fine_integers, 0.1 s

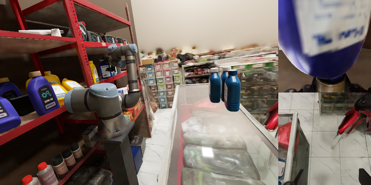R 381 -453 255, 47 -2 -88, 1 -100 2, 88. L 624 797 217, 42 87 26, -90 43 1, 44. Camera -464 40 178, 89 36 -27, 32 -93 -16
38065,-45300,25492,30296,162,7589,8758,62409,79662,21687,-7195,11606,9599,4374

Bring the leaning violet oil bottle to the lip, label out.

38064,-45300,25491,30296,163,7589,8760,62429,79044,21010,-5728,12249,7558,399
